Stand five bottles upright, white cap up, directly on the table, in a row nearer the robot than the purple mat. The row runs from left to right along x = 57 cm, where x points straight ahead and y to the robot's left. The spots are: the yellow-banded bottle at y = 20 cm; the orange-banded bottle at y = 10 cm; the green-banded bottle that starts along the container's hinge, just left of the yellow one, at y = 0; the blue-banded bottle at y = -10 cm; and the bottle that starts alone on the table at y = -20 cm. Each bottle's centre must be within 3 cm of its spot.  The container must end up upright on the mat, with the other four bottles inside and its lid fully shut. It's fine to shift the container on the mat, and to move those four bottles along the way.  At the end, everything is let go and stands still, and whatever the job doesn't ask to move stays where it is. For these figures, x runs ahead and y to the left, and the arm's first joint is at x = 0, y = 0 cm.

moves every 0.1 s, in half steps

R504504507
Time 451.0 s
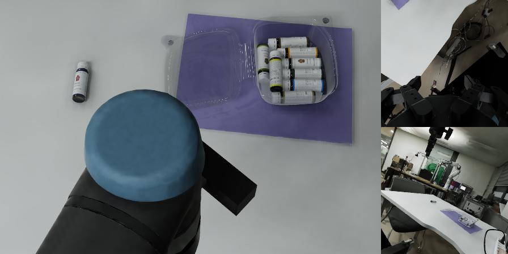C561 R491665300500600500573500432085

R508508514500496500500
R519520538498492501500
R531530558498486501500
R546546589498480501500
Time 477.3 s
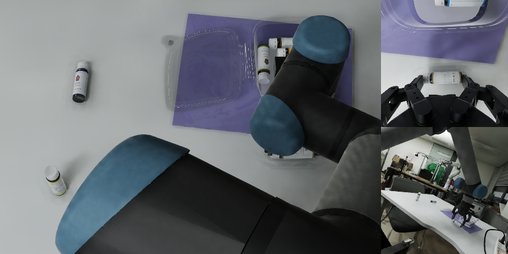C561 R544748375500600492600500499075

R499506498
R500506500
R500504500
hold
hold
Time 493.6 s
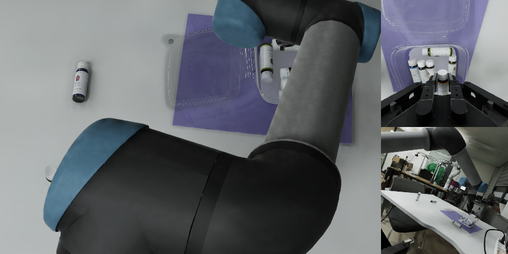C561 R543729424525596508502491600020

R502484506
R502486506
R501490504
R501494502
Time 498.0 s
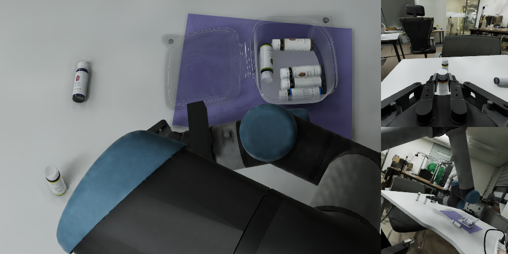C561 R469731360404526493493500600020

R498534499
R498522501
R498512501
R498508501
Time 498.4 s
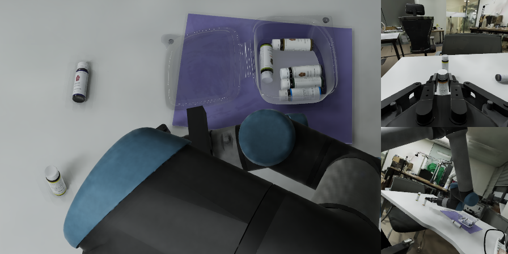C561 R469734360404526493493500600020

R500504500
R500504500
hold
hold
hold
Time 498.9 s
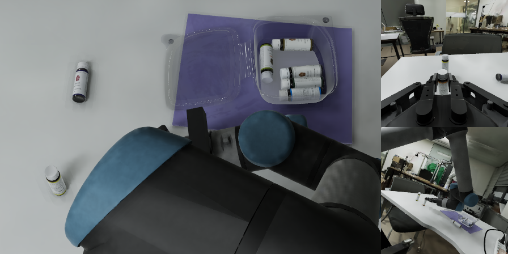C561 R469735360404526493493500600020

hold
hold
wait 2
R500498500500500500523
R500498500500500500523
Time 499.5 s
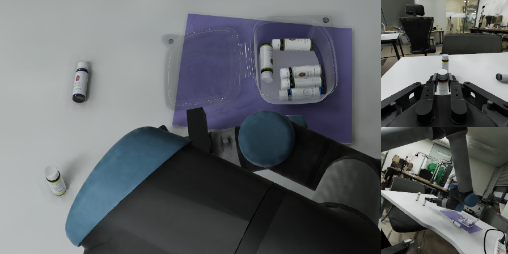C561 R469735360404526493493501600020

R502498501500500500523
R502498501502500499523
R509492502502500499514
R517484501
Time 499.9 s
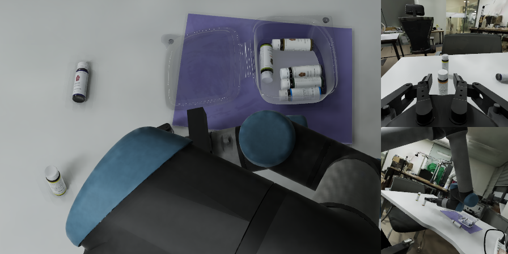C561 R469735360404526493493500600043

R538466503
R556450507
R570446519508490491500
R578450534515482485500
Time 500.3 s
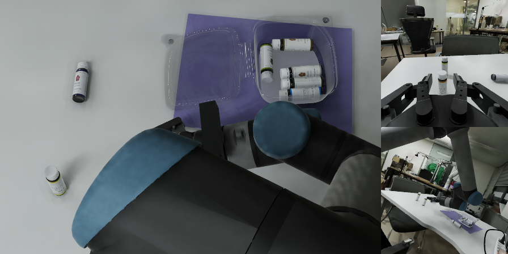C561 R475730361404527492492499600043

R586458554526468476500
R592466573534458467500
R598474588543448461500
R603478597547442455500
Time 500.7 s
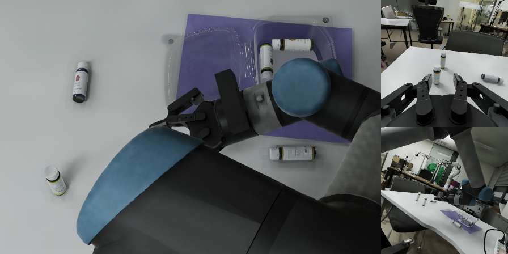C561 R486726369410540482476488596043

R605482603549440453500
R608486606550438450500
R608490608550438450500
R609494610552436450500
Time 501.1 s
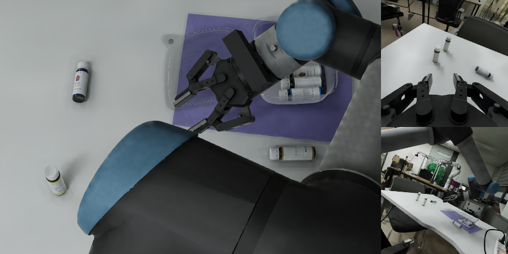C561 R497724380424559473453478585043

R609498612552436450500
R610502614552436450500
R610506614552436450500
R611510616552436450500
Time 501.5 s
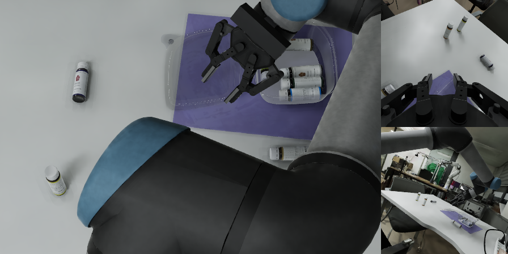C561 R512724395449581471425474561043

R611514616552436450500
R611518616552436450500
R608520613550438450500
R605520609549440453500
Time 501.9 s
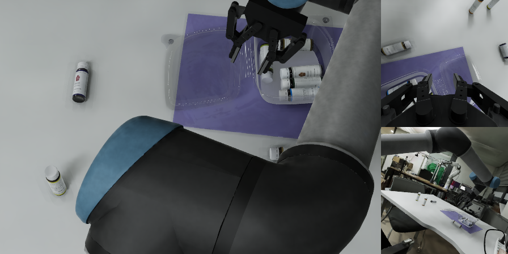C561 R525726408473594480408481533043

R593520600544446456500
R584518590539452462500
R568516576532460468500
R556514563526466474500
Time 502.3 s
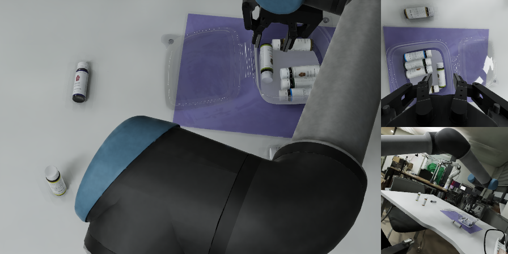C561 R536727419492599493401493511043

R541512547519476480500
R526510532513482486500
R516510518508490491500
R507510510503494495500
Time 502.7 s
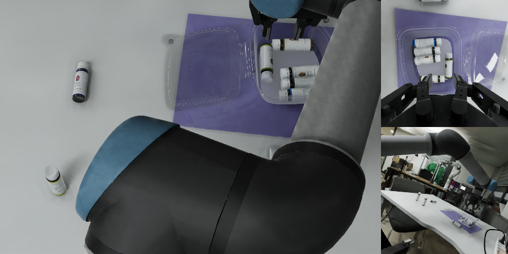C561 R540728424499600500400499502043

R501510504
R498510501
R498508501
R498506501
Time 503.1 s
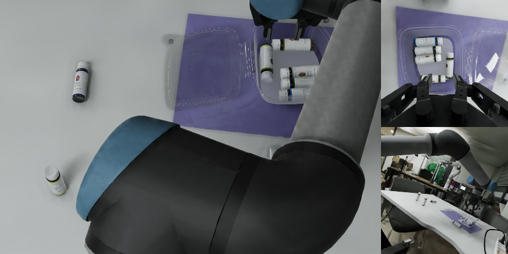C561 R541728424500600500400500502043

R498504501
hold
hold
hold
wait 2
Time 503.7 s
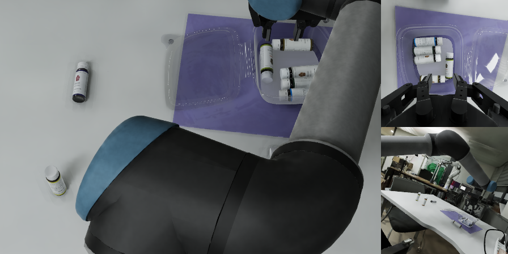C561 R540729424500600500400500501043

R500502500504502505486
R499506498507502510486
R498518494513504523486
R499526490519506536490
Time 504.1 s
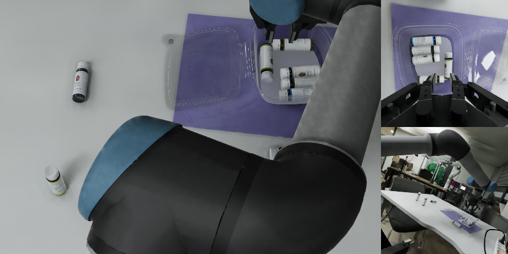C561 R540730424496600502400496502029

R501534487527510550500
R500540485532512559500
R500540485533512563500
R500538485532512561500
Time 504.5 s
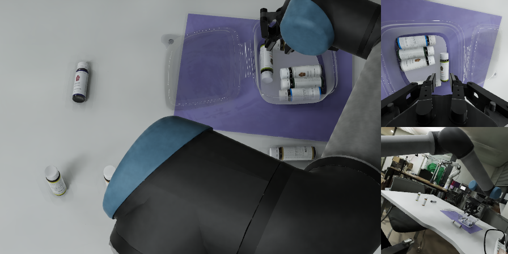C561 R540736423474596514404473504029

R495540491527510549500
R491542496519508536500
R486542502513504523500
R483546505506502515500
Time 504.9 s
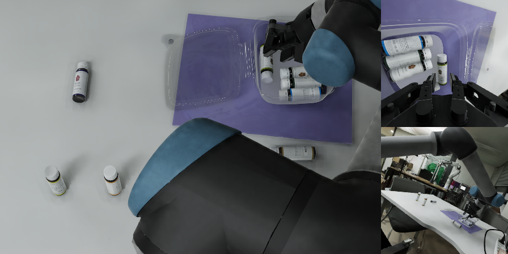C561 R539741422459588523410457504029

R483542505504502507500
R485536504
R490526503
R492518500
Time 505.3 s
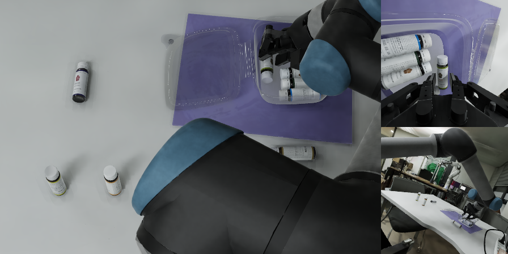C561 R537745423458587525411455504029

R496510499
R495506497
R497504497
R497504497
R497504497
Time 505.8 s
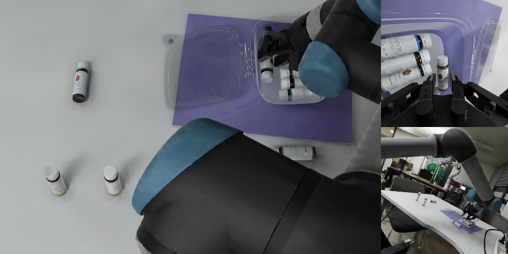C561 R537746423458587525411455504029

hold
hold
hold
hold
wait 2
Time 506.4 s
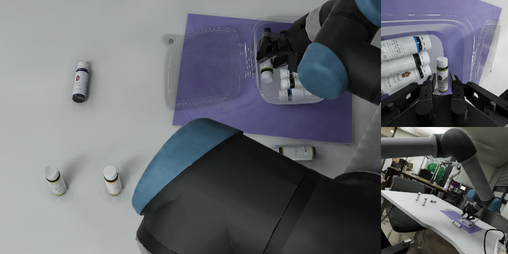C561 R536746423457587525411455504029

R501498502500500500471
R501498502500500500471
R501498502500500500471
hold
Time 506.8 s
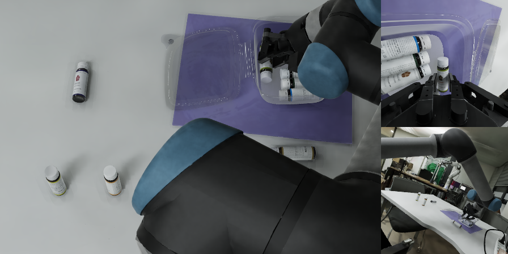C561 R536746423457587525411455504022

R501492502500500500478
R500484500500500500478
R500462500500500500478
R500442500
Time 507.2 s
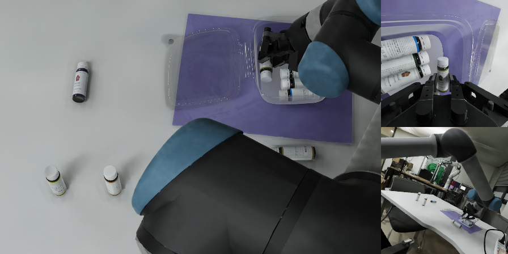C561 R536745423457587524411455504022

R501418502
R501402502
R501402502
R501406502
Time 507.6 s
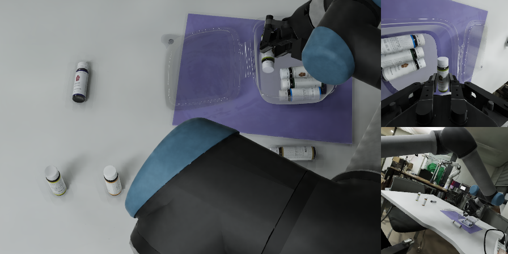C561 R536736423457587524411455505022

R501424502
R501440502
R501458502
R501470502
